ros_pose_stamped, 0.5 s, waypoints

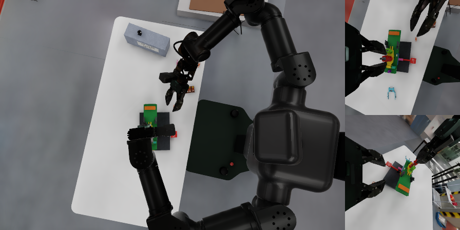R 403 -92 122, 15 75 -65, 67 -56 -49, 52. L 478 68 184, 1 0 -100, -35 94 -1, 30. Camera 368 57 1193, 2 -11 -99, -98 -22 1
right_pose: {position: {x: 0.4025, y: -0.0924, z: 0.1216}, orientation: {x: -0.856, y: -0.300, z: -0.216, w: 0.361}}
right_gripper: {position: 0.0520}
left_pose: {position: {x: 0.4784, y: 0.0679, z: 0.1840}, orientation: {x: -0.178, y: 0.984, z: -0.003, w: 0.003}}
left_gripper: {position: 0.0298}

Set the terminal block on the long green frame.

right_pose: {position: {x: 0.3864, y: -0.1177, z: 0.1317}, orientation: {x: -0.893, y: -0.276, z: -0.206, w: 0.289}}
left_pose: {position: {x: 0.4773, y: 0.0688, z: 0.2335}, orientation: {x: -0.171, y: 0.985, z: -0.011, w: 0.020}}
left_gripper: {position: 0.0300}
